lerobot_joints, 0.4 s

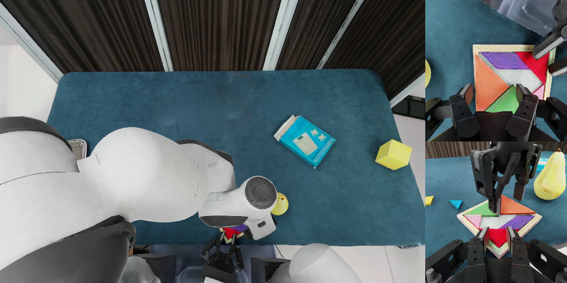R joints 124 25 -20 -160 -57 123 133, 133 -47 25, 87 -25 -42, -27 -96 1, 27. L joints -14 15 -38 -152 32 161 25, 214 -93 30, 1 2 -100, -47 88 2, 61. Camera 103 -9 866, 40 2 -91, 3 -100 -1
{"right_j1.pos": 124.2, "right_j2.pos": 24.7, "right_j3.pos": -19.9, "right_j4.pos": -160.2, "right_j5.pos": -57.4, "right_j6.pos": 123.3, "right_j7.pos": 132.8, "right_grip.pos": 32, "left_j1.pos": -14.0, "left_j2.pos": 14.9, "left_j3.pos": -37.9, "left_j4.pos": -152.3, "left_j5.pos": 32.3, "left_j6.pos": 160.7, "left_j7.pos": 25.3, "left_grip.pos": 72}

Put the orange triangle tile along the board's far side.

{"right_j1.pos": 122.7, "right_j2.pos": 27.8, "right_j3.pos": -19.4, "right_j4.pos": -159.4, "right_j5.pos": -58.4, "right_j6.pos": 129.8, "right_j7.pos": 134.1, "right_grip.pos": 31, "left_j1.pos": -12.9, "left_j2.pos": 18.7, "left_j3.pos": -41.8, "left_j4.pos": -145.1, "left_j5.pos": 25.4, "left_j6.pos": 146.5, "left_j7.pos": 29.6, "left_grip.pos": 83}
